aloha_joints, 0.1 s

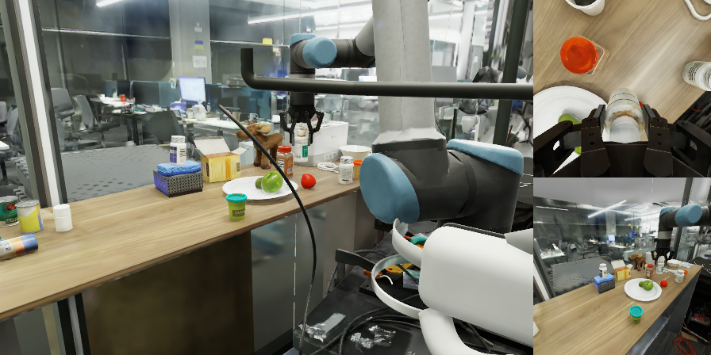R joints -209 -75 102 -117 -90 21, 553 -156 141, -1 0 -100, -77 -64 0, 41. Camera -206 704 343, 70 -66 -27, -69 -73 0
[-3.650, -1.307, 1.783, -2.044, -1.573, 0.365, 0.48]

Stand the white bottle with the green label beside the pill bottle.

[-3.702, -1.419, 1.769, -1.917, -1.573, 0.372, 0.01]
